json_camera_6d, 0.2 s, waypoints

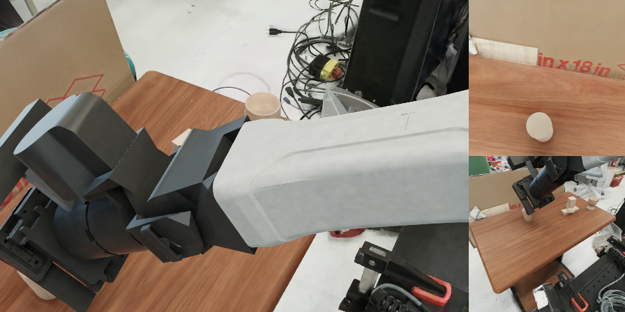R -154 103 581, -66 20 73, 38 -75 55, 58. Camera 572, 0 -69 -72
{"arm": {"position": [-0.154, 0.103, 0.581], "rotation": [-0.649, -0.634, -0.420, 0.378, -0.748, 0.546], "gripper": 0.058}}

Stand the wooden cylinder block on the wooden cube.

{"arm": {"position": [-0.163, 0.101, 0.582], "rotation": [-0.649, -0.629, -0.428, 0.378, -0.755, 0.536], "gripper": 0.058}}
